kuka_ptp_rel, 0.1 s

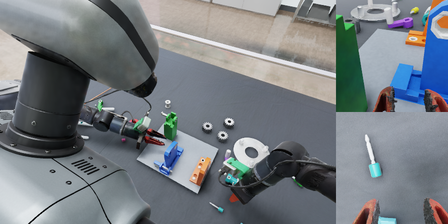R joints 20 116 -49 -8 -74 1, 282 -278 79, -15 21 -97, 90 -38 -22, 29. L joints 6 137 -70 52 -6 -5, 348 29 59, 26 -95 -19, -96 -27 -1, 20. Camera 4 -197 696, 57 33 -76, 50 -87 0

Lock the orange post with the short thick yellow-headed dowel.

R: PTP_REL {A1 -0.84, A2 -0.76, A3 -6.76, A4 7.46, A5 1.90, A6 -10.60}
R: GRIP(30.0)
L: GRIP(18.5)
